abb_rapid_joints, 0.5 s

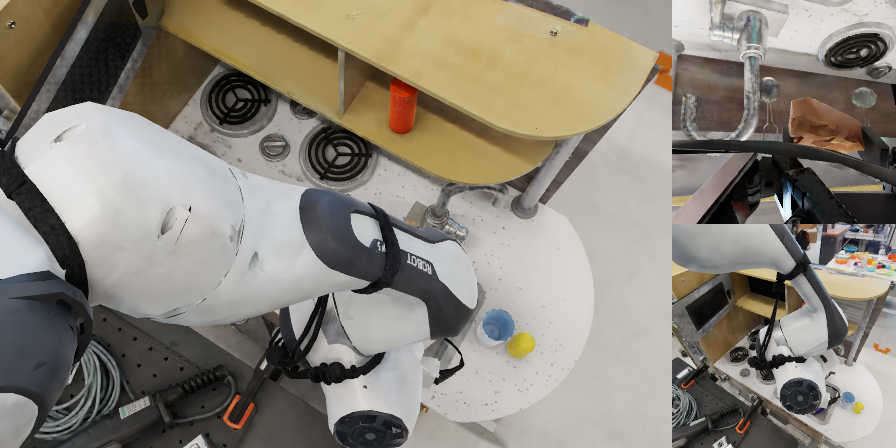R joints -1 36 -24 -126 117 129 -146, 584 -161 208, 70 33 -63, -39 92 4, 51. Camera 287 -270 1078, 29 19 -94, 56 -83 0
MoveAbsJ [-0.9,36.5,-24.4,-125.8,117.4,128.8,-146.2], vmax, fine, tool0;
g_MoveTo 51.0;

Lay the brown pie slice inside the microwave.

MoveAbsJ [7.8,27.5,-24.5,-133.8,127.2,134.2,-151.1], vmax, fine, tool0;
g_MoveTo 10.6;
